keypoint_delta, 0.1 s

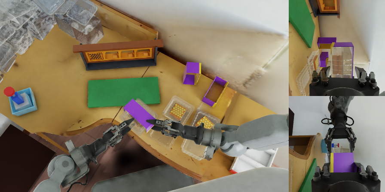R 16 935 265, -97 0 22, 0 -100 0, 57. L -43 934 268, 80 0 60, 0 -100 0, 67. Camera 1083, 0 93 37, 100 0 0

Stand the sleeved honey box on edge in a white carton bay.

R500500500500495499500504499 L500500500500495500500504500
